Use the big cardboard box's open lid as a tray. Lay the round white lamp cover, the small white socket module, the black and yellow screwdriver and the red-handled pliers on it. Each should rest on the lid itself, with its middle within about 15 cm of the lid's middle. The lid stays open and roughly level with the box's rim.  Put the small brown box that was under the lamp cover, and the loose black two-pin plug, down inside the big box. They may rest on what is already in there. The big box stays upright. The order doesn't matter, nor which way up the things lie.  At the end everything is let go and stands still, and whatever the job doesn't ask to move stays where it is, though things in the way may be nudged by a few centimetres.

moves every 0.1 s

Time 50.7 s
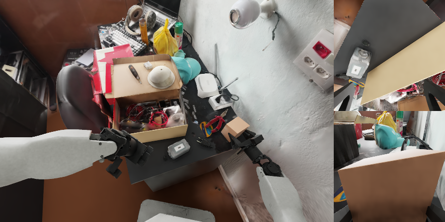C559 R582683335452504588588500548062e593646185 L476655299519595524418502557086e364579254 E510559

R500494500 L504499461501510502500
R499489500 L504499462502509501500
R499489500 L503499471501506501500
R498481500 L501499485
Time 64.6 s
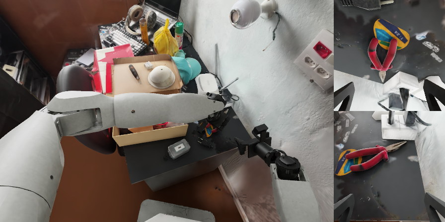C559 R589675324476557579595497531088e583646174 L554672341522595524423501564086e436605306 E510559

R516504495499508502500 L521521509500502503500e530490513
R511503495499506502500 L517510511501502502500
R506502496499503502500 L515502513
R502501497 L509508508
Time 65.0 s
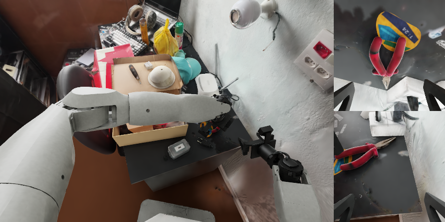C559 R593675324480557580597499524088e580646174 L560678344521595524424500565086e445604309 E510559

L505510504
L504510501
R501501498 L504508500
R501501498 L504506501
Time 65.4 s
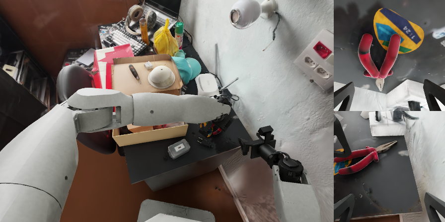C559 R593675323480557580597500524088e580646174 L561681346520595524424500565086e447605308 E510559

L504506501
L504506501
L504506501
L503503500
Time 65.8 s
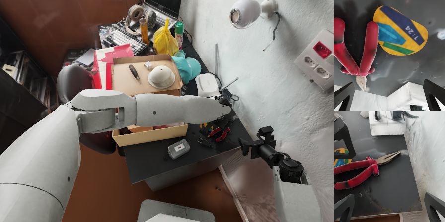C559 R593676323480557580597500524088e580646174 L562684346520595524424500565086e449605308 E510559

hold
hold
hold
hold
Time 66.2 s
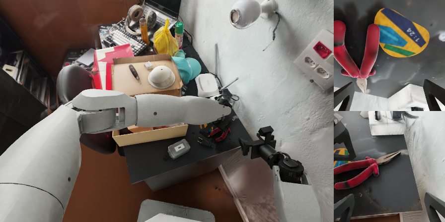C559 R593676323480557580597500524088e580646173 L562685346520595524425499566086e449605308 E510559

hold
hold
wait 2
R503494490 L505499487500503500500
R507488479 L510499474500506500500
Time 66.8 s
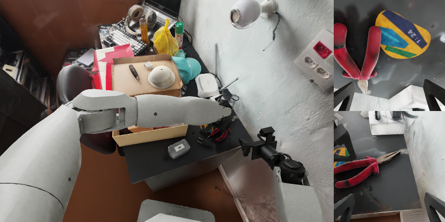C559 R594674321480557580597500524088e580646171 L563685344520595523426499567086e450606308 E510559

R510485470 L511506473499507500500
R509485468 L512512478499506500500
R509485470 L509515484500504500500
R509485470 L504518491
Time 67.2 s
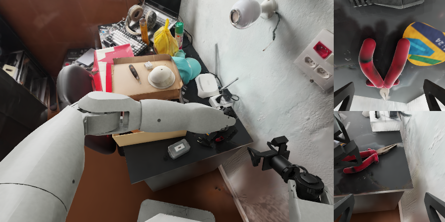C559 R598668309480557580597501523088e581641161 L567689336522595522431499573086e452607307 E510559

R508484469 L503519497
R508485469 L502517501
R508485469 L501511501e504510492
R509484469 L501508499e502509492
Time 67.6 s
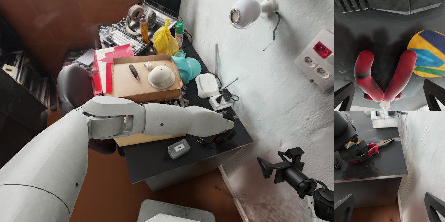C559 R602662297480557580597501523088e581636150 L568694337523595523431499573086e454610305 E510559

R509484471 L500508496
R508484470 L500506496
R507484469 L500502499
R509485470
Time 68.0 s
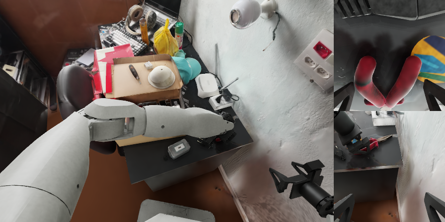C559 R607656285481557580597501523088e580629140 L568696337522595522431499573086e455611304 E510559

R507485470 L500500499500501501460
R506484469 L500500499500500501460
R505485470 L500500499500500500460
R506486469e476487484 L498500501500500500460
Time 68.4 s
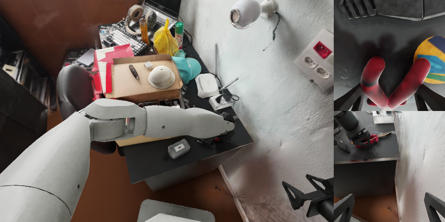C559 R610650273480558579597501524088e577622131 L569696336522595522432500573061e455611304 E510559

R506484469e470490488 L498500500500500500460
R505489480 L500500500500500500460e500503497
R500496492
R498498499e495502502
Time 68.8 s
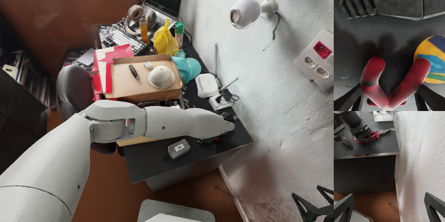C559 R612647265480558579597501523088e570620127 L569696336522595522432499573061e455612303 E510559

R499498501e495503504
R500498503
R501498502 L499489501
R501498502 L498479501
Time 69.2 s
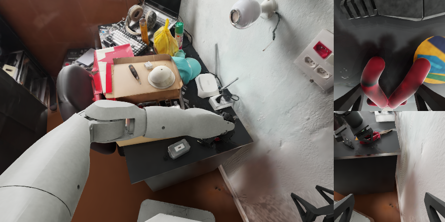C559 R612647265480558579597502524088e568621128 L568696335522595521432500573061e455612304 E510559

R500499501e484510511 L496476503
Re480513514 L498475505
R500498503 L499477507
L500481505
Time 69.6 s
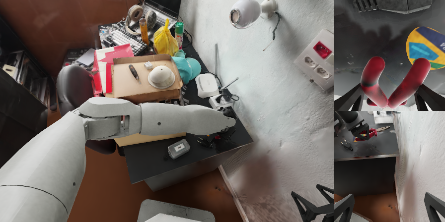C559 R612646266481557580597501523088e564624132 L567689336522595521431500573061e452610305 E510559

Re488507510 L499486504e498488508
Re483509512 L500487503e499488508
L500485506
L501485506
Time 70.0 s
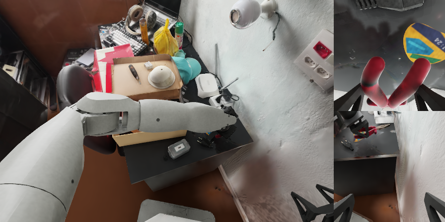C559 R612646266480557580597501523088e561626134 L567685336522595520432500573061e451607307 E510559

L500487504
Re489505508 L500490503
Re490505508 L500492503
R501498501 L500493504
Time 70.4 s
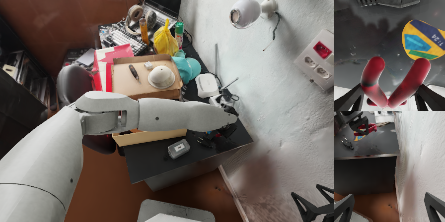C559 R612646266480557580597501524088e559627135 L567684336522595521431500573061e450607307 E510559

L501494503
L501494503
L501494503
L501495502
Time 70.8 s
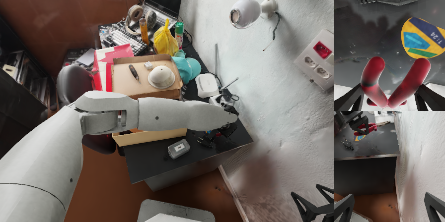C559 R612646266480557580597501524088e559627135 L567683336522595521431500573061e450606308 E510559

L500497501
hold
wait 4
L489492504501499500490
L478485507501498499490
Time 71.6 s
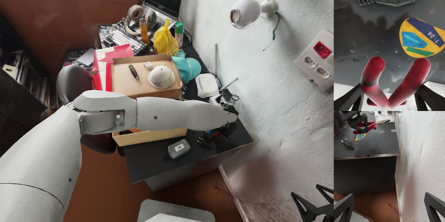C559 R612646266480557580597501524088e559627135 L565681336523595521431500573061e447605308 E510559

L466472511502494497490
L458464516504491497490
L456461514504490496490
L457462513503490497490e455478500
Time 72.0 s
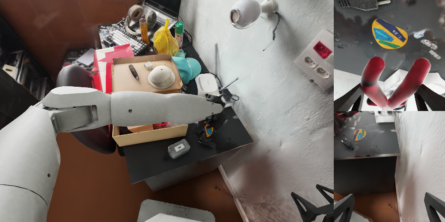C559 R612646266480557580597501524088e559627135 L550667341524593528423500564061e431601307 E510559

L456464512502490497490e456477498
L455463517503489497490
L459471518503490498490
L462481515502491499490
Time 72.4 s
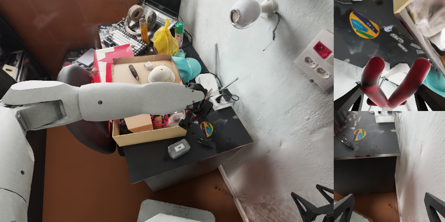C559 R612646266480557580597501524088e559627135 L533654347522591534415501553061e416593305 E510559

L466486512501492499490
L481490506500496499490
L480492510500495499490
L473491513501493499490
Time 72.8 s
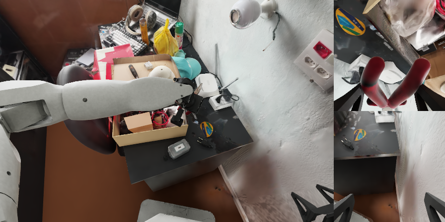C559 R612646266480557580597501524088e559627135 L525651350521591536411503546061e408590303 E510559

L467489516501491499490
L474494513501494500490
L477496513500494500490
L474496514500493499490
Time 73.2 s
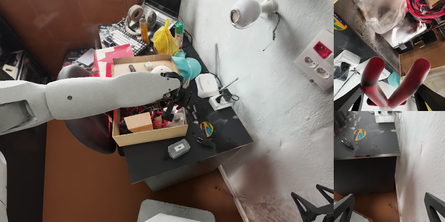C559 R612646266480557580597501524088e559627135 L514648355518591538407503538061e401588300 E510559

L468494517500491499490
L474497514501494500490
L475499513500494500490
L473500515500492500490
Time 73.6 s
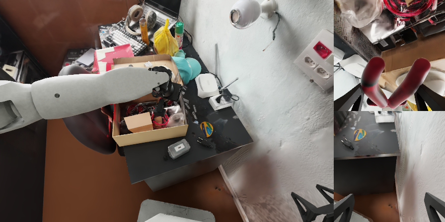C559 R612646266480557580597501524088e559627135 L503647360515591540404503529061e396585296 E510559

L468499518499490499490
L476500513500494500490
L475502513500493500490e491501491
L472503515499492500490e491502490
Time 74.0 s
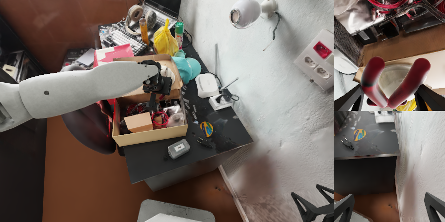C559 R612646266480557580597501524088e559627135 L494645367512590541402504519061e392584294 E510559

L468504516498490500490
L477507508498494501490
L474504512499493501490
L471503516499491500490
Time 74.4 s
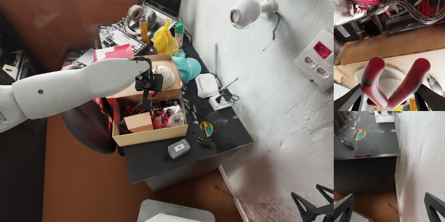C559 R612646266480557580597501524088e559627135 L484648371507592539401504509061e389583291 E510559

L467503518499489500490
L476502513499493501490
L475505512498493501490
L473505514498491500490
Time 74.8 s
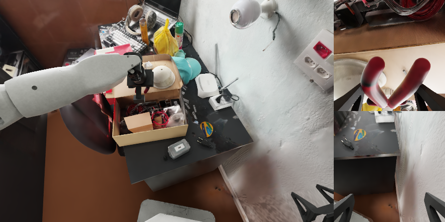C559 R612646266480557580597501524088e559627135 L474649376503593538400504498061e387582290 E510559

L468505518498489500490
L477504512499493501490
L475505512499492502490
L472507513498490501490
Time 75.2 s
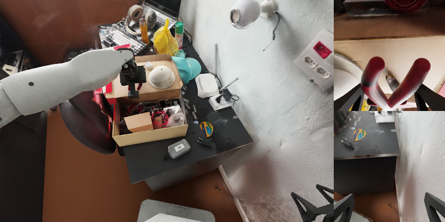C559 R612646266480557580597501524088e559627135 L463651381497593536401503486061e386582289 E510559

L468508516497489500490e500505497
L477505512499493501490e501505497
L480510509498493501490
L479517506496492501490
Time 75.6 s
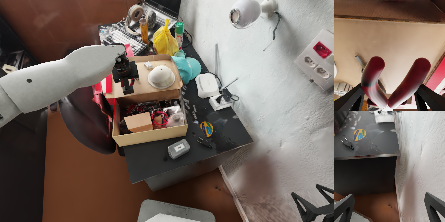C559 R612646266480557580597501524088e559627135 L453652387493594533403501474061e386583289 E510559

L480514510497491500490
L480511510498492501490
L489507505499495501490
L497507504
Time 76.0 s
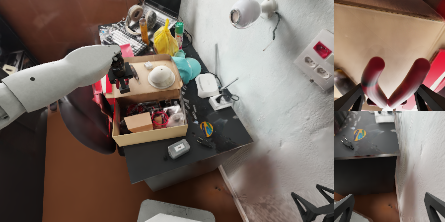C559 R612646266480557580597501524088e559627135 L446657389488595529406499465061e387584289 E510559

L500510502
L500512501499499500490
L498511500
L499510501
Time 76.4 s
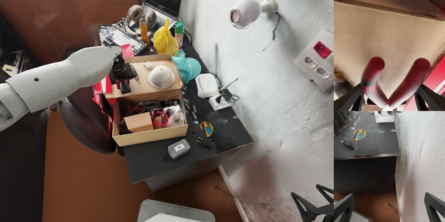C559 R612646266480557580597501524088e559627135 L446660390488595529407499464061e389585290 E510559

L499510500
L500509500
L499509500
L499505501
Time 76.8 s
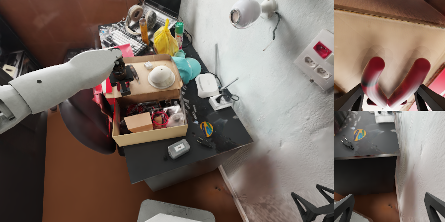C559 R612646266480557580597501524088e559627135 L445663390488595528407499464061e389586289 E510559

L500503500
L501502500
hold
hold
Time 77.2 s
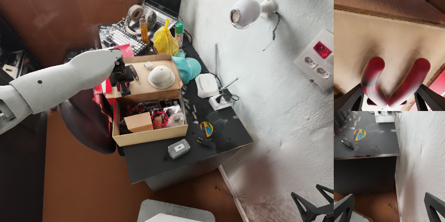C559 R612646266480557580597501524088e559627135 L445663390488595528407499464061e389586290 E510559

hold
hold
L500500500500499500521
L500499500500499500521
L500500500500499500519
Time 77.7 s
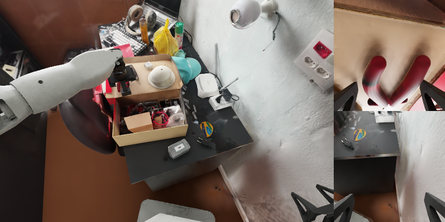C559 R612646266480557580597501524088e559627135 L445663390488595528407499464079e389587290 E510559

hold
hold
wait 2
L499491500
L500484500
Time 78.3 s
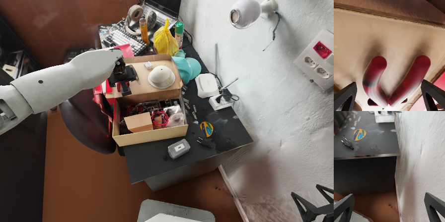C559 R612646266480557580597501524088e559627135 L445663390488595528407499463081e389586290 E510559

L509478493499499499500
L518473486499499498500
L526480481497497496500
L527489478495495496500
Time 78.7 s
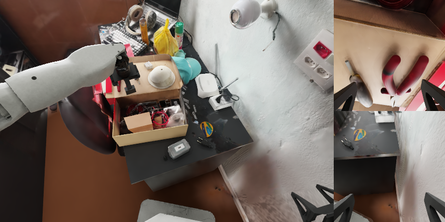C559 R612646266480557580597501524088e559627135 L453655384490597524409501459081e389585290 E510559

L529494476495494496500
L521496484497496497500
L523496483496497496500
L525497479495495496500
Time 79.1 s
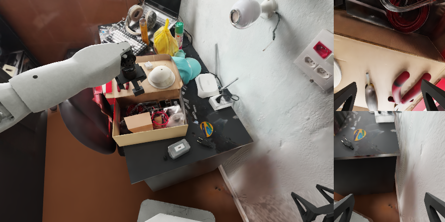C559 R612646266480557580597501524088e559627135 L461653378493598518412503452081e390586291 E510559

L529496476495495496500
L522497483497497497500e506508500
L523498483496497497495e507509500
L525499478495495497495
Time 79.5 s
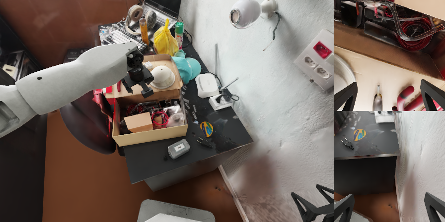C559 R612646266480557580597501524088e559627135 L471651371497599513416504446077e392588291 E510559

L530499474494495496500
L523499482497498497500
L523498484497497497500
L525498480496495497500
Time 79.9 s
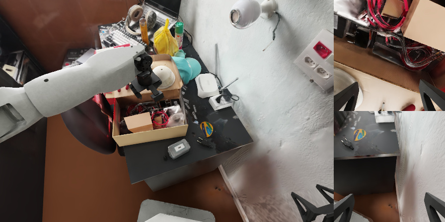C559 R612646266480557580597501524088e559627135 L480651363500600507420505440076e395591292 E510559

L530498476495495496500
L523499482497498497500
L523500482497497498491e507499506
L526500480496495497491e508499507
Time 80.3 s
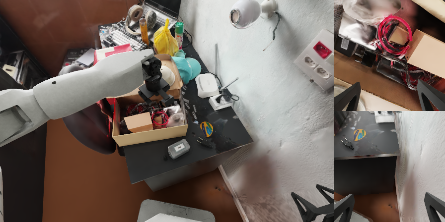C559 R612646266480557580597501524088e559627135 L490652355504600501424504435069e398593294 E510559

L531499478496495497500
L523495487498497497500
L525499484497498497500
L527502482497496497500
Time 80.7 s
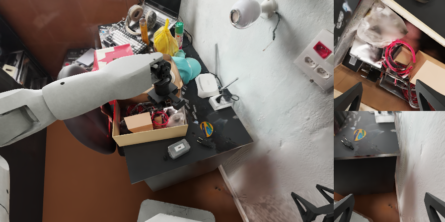C559 R612646266480557580597501524088e559627135 L500651349508600499429505430066e402595295 E510559

L531504478496495497500e513505506
L524504482497497498500e510500506
L523504484497498498491
L527502488498496497491
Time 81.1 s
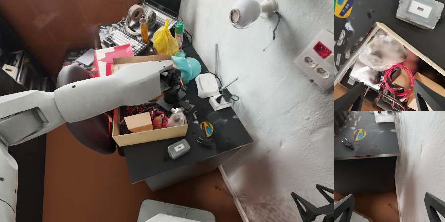C559 R612646266480557580597501524088e559627135 L509654342511599494433503426060e406597297 E510559

L532505483497495497500
L524505485498497498500
L523511483497498498500
L525514484497496498500
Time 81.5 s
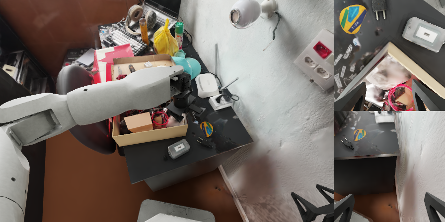C559 R612646266480557580597501524088e559627135 L519656337514599492438503422057e412601298 E510559

L530516482496495498500e519511502
L524511485497498498500e514507502
L522511487498498498500
L524515491498496498500
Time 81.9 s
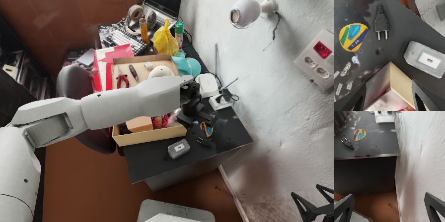C559 R612646266480557580597501524088e559627135 L529662331517598489442501419057e418606298 E510559

L527521488497495498500
L521516487498497499500
L519518486498499499500
L520522489
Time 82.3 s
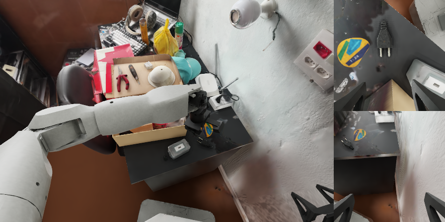C559 R612646266480557580597501524088e559627135 L537670327520597488445500416057e425612296 E510559

L520523491499499500500
L518519491
L513517491e513513492
L509514495e509512491
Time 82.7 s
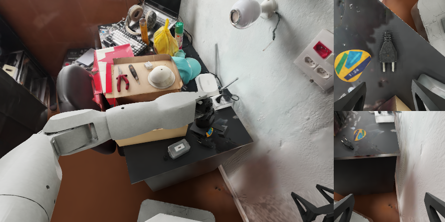C559 R612646266480557580597501524088e559627135 L543677325519597488446500416057e431616295 E510559

L506513496
L505511496
L505508498
L504507498
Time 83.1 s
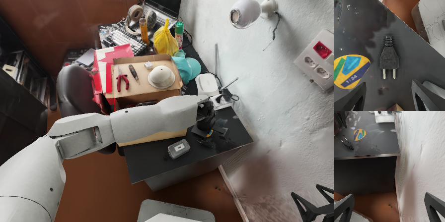C559 R612646266480557580597501524088e559627135 L545681325520597487447500415057e433619293 E510559

L503507497
L503507497
L504507498
L503505498
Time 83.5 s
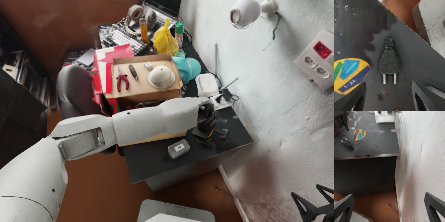C559 R612646266480557580597501524088e559627135 L546684324519597487447500415057e434620293 E510559

L501502498
hold
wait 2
L502511497
L503523495500502499500
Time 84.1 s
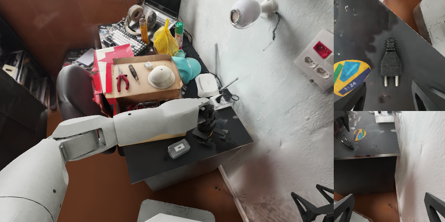C559 R612646266480557580597501524088e559627135 L546686324520597488446501416057e435621292 E510559

L503528493
L503526492
L503516497
L503509499
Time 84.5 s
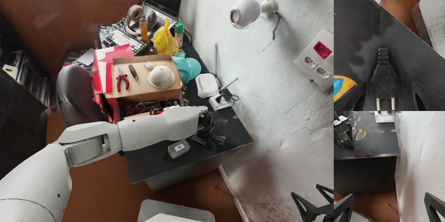C559 R612646266480557580597501524088e559627135 L547696321520597486445499416057e437624289 E510559

L501504500
L501501501
L501500500500500500460
L501499501500500500460
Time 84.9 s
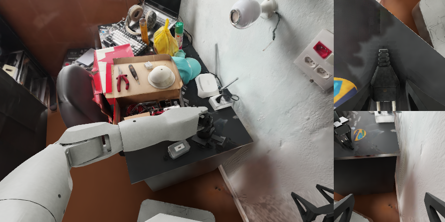C559 R612646266480557580597501524088e559627135 L547697322520597486445499416037e438624289 E510559

L501498501500500500460
L501498501500500500468
L501499500500500500468
L501499500500500500468
L499489501
L498479502
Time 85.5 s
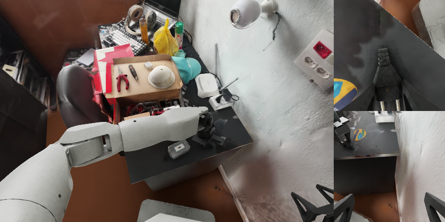C559 R612646266480557580597501524088e559627135 L548696321520597486445499417032e437624289 E510559

L496463504
L494450508
L495465508
L497487507
